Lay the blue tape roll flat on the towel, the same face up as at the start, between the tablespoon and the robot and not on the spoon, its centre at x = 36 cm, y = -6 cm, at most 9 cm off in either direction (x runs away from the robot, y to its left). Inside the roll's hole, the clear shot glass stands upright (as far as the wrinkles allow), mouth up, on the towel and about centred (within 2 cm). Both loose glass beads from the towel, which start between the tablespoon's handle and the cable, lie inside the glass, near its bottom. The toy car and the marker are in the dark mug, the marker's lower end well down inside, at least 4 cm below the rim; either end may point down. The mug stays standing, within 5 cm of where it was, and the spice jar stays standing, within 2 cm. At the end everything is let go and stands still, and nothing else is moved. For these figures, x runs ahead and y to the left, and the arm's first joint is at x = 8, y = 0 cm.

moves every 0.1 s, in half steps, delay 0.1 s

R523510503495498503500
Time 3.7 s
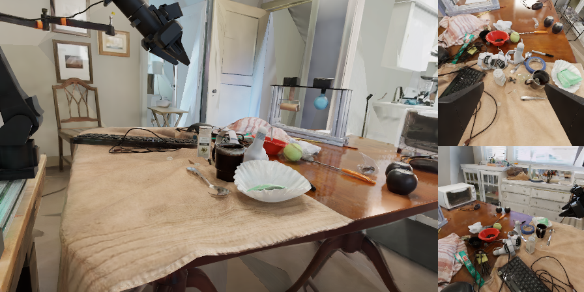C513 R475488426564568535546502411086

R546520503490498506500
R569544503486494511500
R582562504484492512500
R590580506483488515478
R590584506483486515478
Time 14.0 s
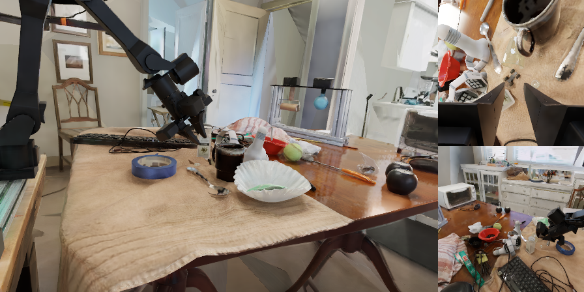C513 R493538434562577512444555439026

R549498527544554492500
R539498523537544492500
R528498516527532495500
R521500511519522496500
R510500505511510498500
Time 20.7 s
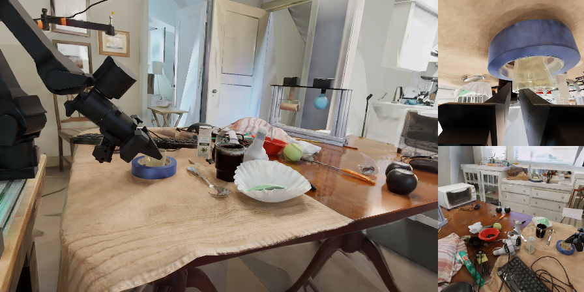C513 R469543399571564530466493594018

hold
hold
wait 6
R498476501
R498452501
R502446511493490500500
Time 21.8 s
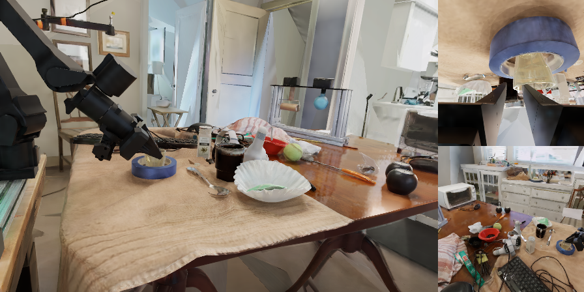C513 R469541399571564530466494594022

R500456519487478501500
R499478533475460506500
R499494545466448506500
R499510557460432508500
R499518561459422506500
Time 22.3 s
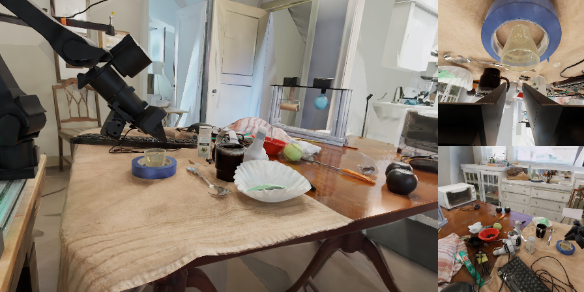C513 R469534407557573537438508578022

R498524567460414503506
R497526569462410502506
R499526568467408503506
R498528567470408504500
R498524559479418503500
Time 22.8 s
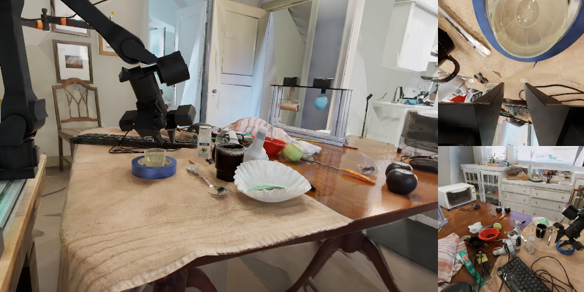C513 R469541424521588543402520508029

R498522555483424503500
R498516543489438502500
R497512537492448502500
R499508526497464502500
R498506520497474502500
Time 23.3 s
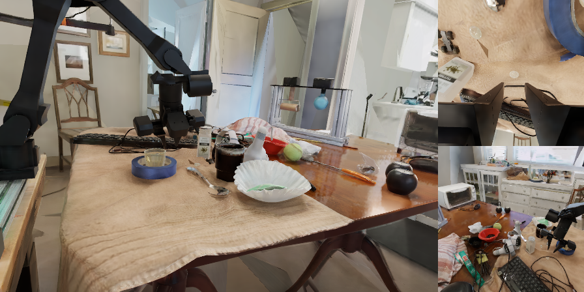C513 R468545436495592539414515452029

R499504510498488501500
hold
hold
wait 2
R500518500501498502500
R501538502502496503500
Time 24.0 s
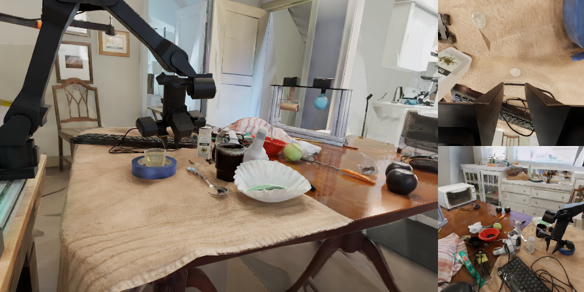C513 R468546438491592538418514445029

R497548507
R495544515
R496532512
R498522508
R498512504
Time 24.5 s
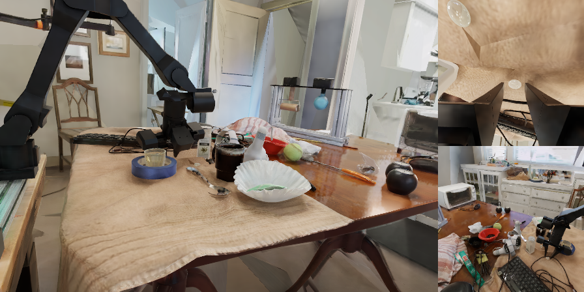C513 R468555440489592539419514444029

R496508500
R497508499499500503495
R497508499499500503495
R497506499498500501492
R498506501498500501492
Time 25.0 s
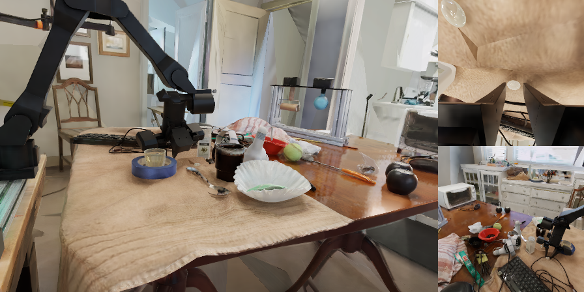C513 R467555440489591539418514444023

R498506501498500501495
R500504500500500500493
R499506498498500501495
R499506498498500501493
R500504500500500500494
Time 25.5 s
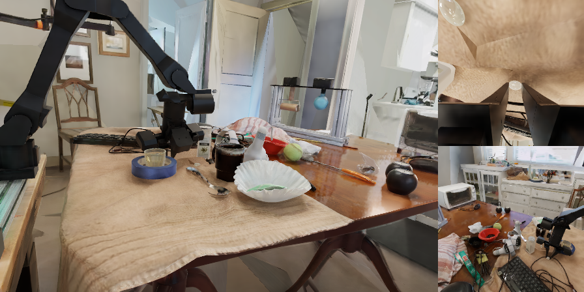C513 R467556440488591539418513444015

R500504500500500500495
R500504500500500500495
R499504498498500501506
R499504498
R500504500
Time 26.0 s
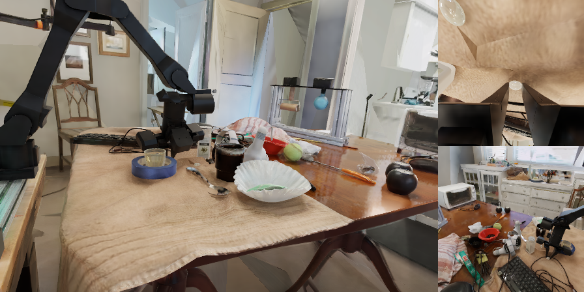C513 R467555440488591539418513444015

R500504500
R498504501
R499506498
R500504500
R498504501
hold
R500504500
R499506498
R500504500
R500504500
R502482492
R507462484
R504446465493508500500
R502438452486516499500
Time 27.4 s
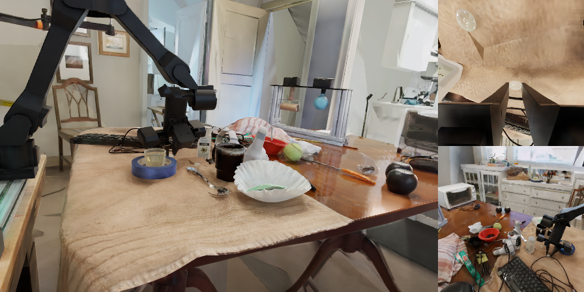C513 R468551438489592538418513444015

R494442429475530501500
R491448412468538501500
R490460401467544499500
R488468402468542498500
R489484416473538498500
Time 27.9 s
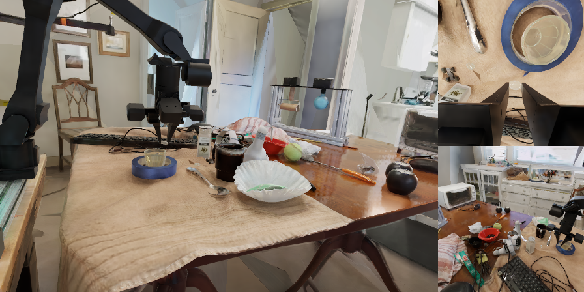C513 R467538418496599517406502467015

R493494430477532497500
R493506450483522499500
R494508464488516500500
R496506481496508500500
R499502494
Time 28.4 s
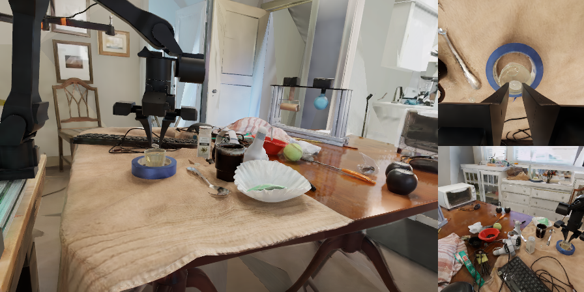C513 R465538405499600501401499488015

hold
hold
hold
R498514501497500499500
R497528502495502496500
R499532503
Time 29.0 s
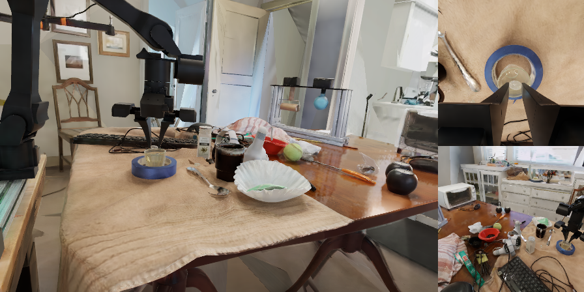C513 R465540404500600500401500489015

R501530502
R500516500
R499506498
R500500500500500500514
R500500500500500500507
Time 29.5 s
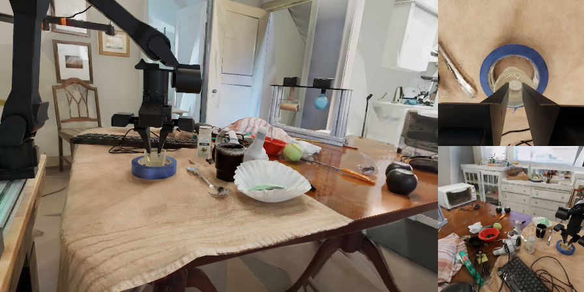C513 R465544405501600499401501490017

hold
hold
hold
hold
hold
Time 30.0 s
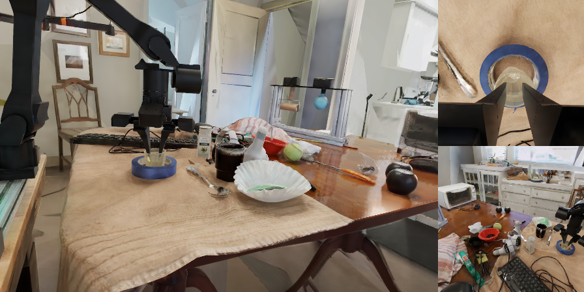C513 R465544404501600499401501490021

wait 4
R500476500
R501452502
R524456525497498502500
R548472548495496503500
R568502574493496504506
R576522580493498504506
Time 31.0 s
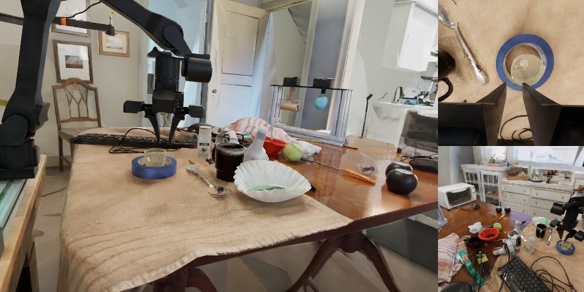C513 R471537411500600497401499487022

R577534582492500502506
R574532577492500502500
R558526561494502501500
R542518547
R521510523
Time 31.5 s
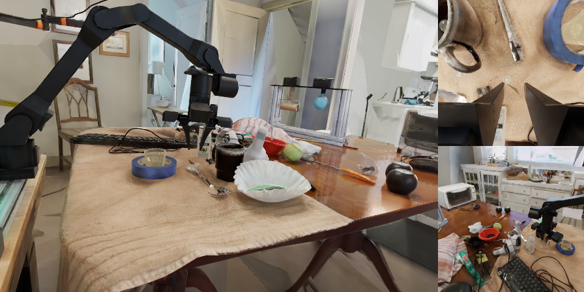C513 R488545429497600491401496487027

R509502507
hold
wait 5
R499518498504504502500
R500534500508508502500
R500548496507506503500
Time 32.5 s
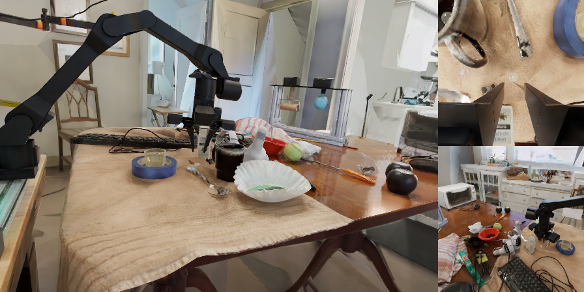C513 R490548430496600491401495489027

R499550498
R499538498
R500526500
R499510498
hold
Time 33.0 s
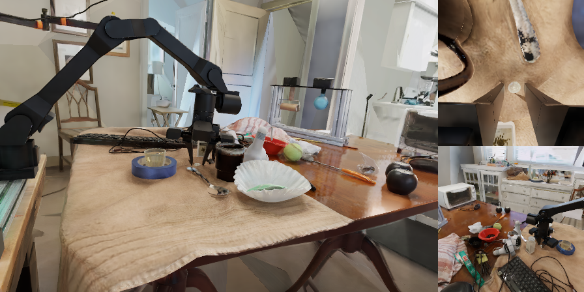C513 R489556430495600494401495491027

R500504500500500500495
R499502498500500500495
R499502498500500500492
R496502500501500502492
R500502500501502502492
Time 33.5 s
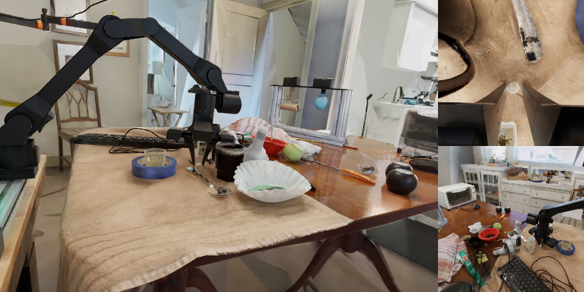C513 R490556430497600495400496491018

R499502498500500500494
R497502499500500500495
R500502500500500500495
R500500500500500500506
hold
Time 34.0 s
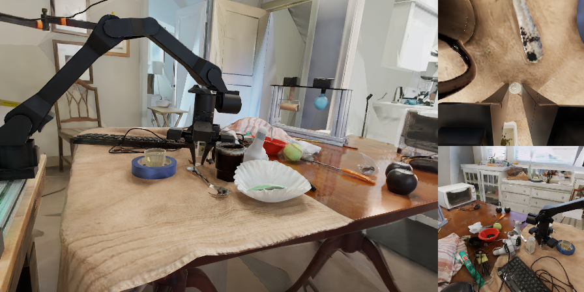C513 R490556430497600495400497491014

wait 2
R500474500
R497448499
R476430475502504499500
R457422451504508495500
R437436430503512493500
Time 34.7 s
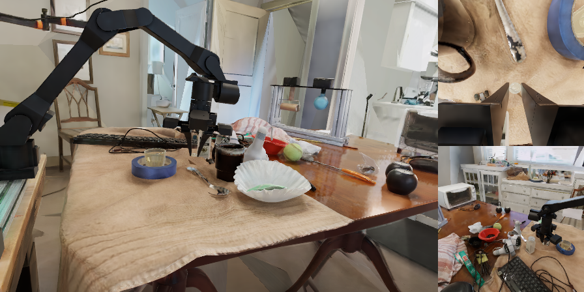C513 R486547427495600495400495493014

R429448424503514493500
R426464423503514493500
R430474426505516492500
R446490441503514493500
R463504457504510495500
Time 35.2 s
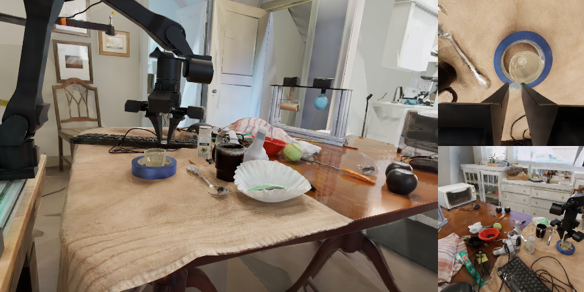C513 R468537408499600497400499505014

R484504482502504496500
R497498495
R504494502
R504496500
R505496501
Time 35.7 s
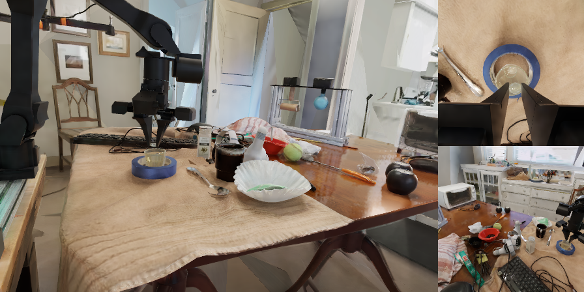C513 R464538405500600499400500508014

R504494500
hold
hold
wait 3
R502518499
R502534499503500501500
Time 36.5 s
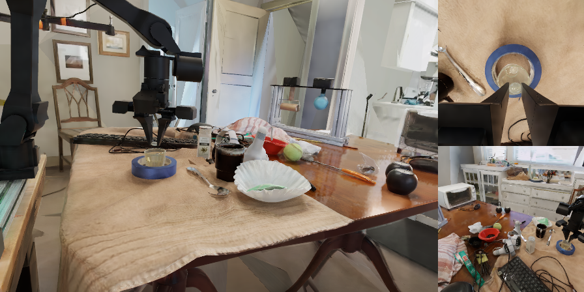C513 R465538405501600499400501508014

R501538497
R499532498
R498520501
R498508501
R502500499500500500514
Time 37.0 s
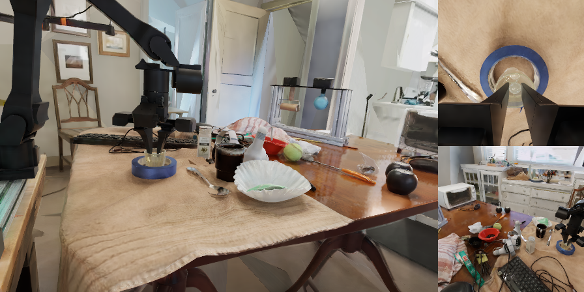C513 R465544404501600500400501508014

R500502500498500501508
hold
hold
hold
hold
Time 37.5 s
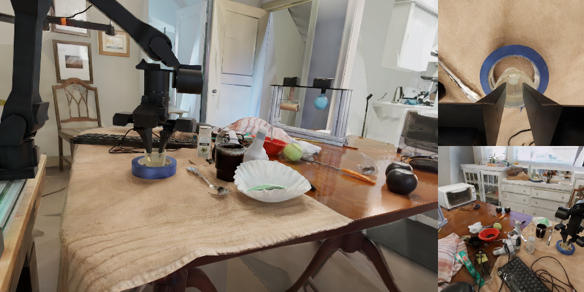C513 R465544404500600500400501508022

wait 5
R500474500
R499448498
R506450506502480499500
R515466514504460500500
R526482524505434501500
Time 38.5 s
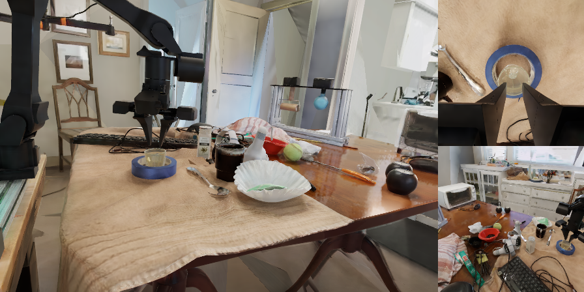C513 R466537405500600500400500500022

R529488529508420502500
R535492535509404499500
R542496538511396498500
R543498540511392496500
R541500541513392494500
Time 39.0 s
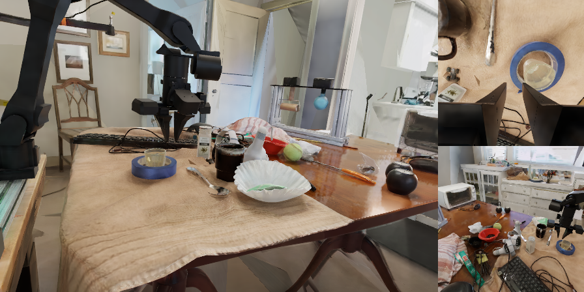C513 R474535413496600508428503430022

R541502541514392492508
R541504541515392491508
R541504541516394488508
R541504541515394486500
R541506541518392484506
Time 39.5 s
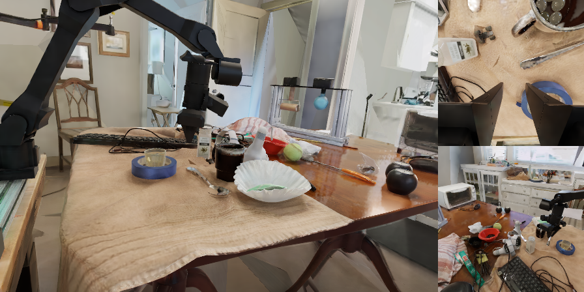C513 R484536423491598518513519403031

R542508538518394484506
R542510538521394480500
R541510541522396478500
R537512538522404478500
R534512533520412479500
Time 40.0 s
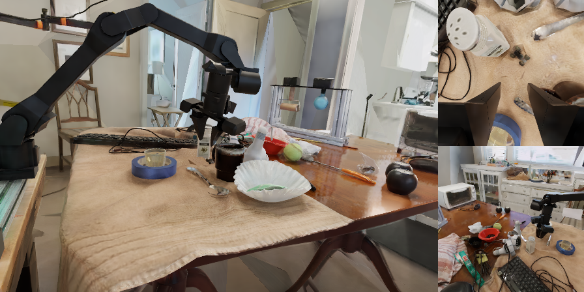C513 R494540432486595527587525457037

R527512526516428481500
R522512522515440482500
R516510516511456487500
R512508512508468490500
R505502509504484495500
